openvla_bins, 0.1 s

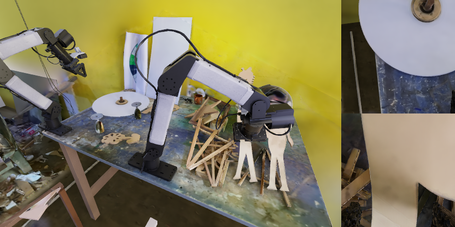R 302 98 672, 24 43 87, 97 -5 -24, 61. L -523 -230 966, 27 55 79, 83 28 -49, 92. Camera 535, 0 -87 -50

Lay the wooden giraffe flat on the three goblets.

128 128 128 128 128 128 164 127 128 128 128 128 129 251
